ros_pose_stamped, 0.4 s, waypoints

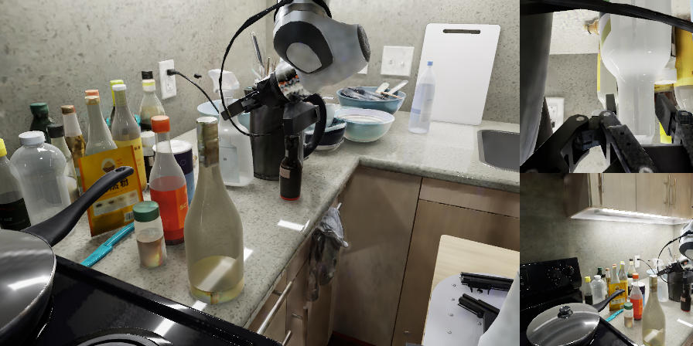R 619 -265 191, 86 -7 -50, 8 100 -1, 43. Camera 159 469 422, 43 -81 -41, -88 -47 0
pose: {position: {x: 0.6185, y: -0.2655, z: 0.1908}, orientation: {x: 0.031, y: 0.865, z: -0.024, w: 0.500}}
gripper: {position: 0.0432}

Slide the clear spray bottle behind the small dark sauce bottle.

pose: {position: {x: 0.5891, y: -0.2697, z: 0.1948}, orientation: {x: 0.023, y: 0.853, z: -0.014, w: 0.521}}
gripper: {position: 0.0042}
